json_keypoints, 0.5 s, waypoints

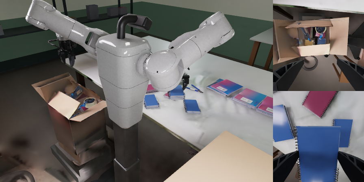R 358 -22 143, 3 -4 -100, 71 -70 5, 81. L -21 587 230, -2 0 -100, 10 -99 0, 90. Camera -534 -645 779, 58 63 -52, 74 -68 0
{"right": {"points": [353.6, -17.2, 262.7, 321.8, 13.1, 140.2, 393.4, -57.4, 145.5]}, "left": {"points": [-18.9, 587.0, 350.2, -15.4, 532.4, 230.1, -26.4, 641.7, 230.3]}}

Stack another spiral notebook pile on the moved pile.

{"right": {"points": [302.2, 122.7, 201.3, 279.2, 140.3, 81.1, 328.7, 107.1, 81.6]}, "left": {"points": [-19.0, 587.2, 350.1, -15.6, 532.5, 230.0, -26.6, 641.8, 230.2]}}
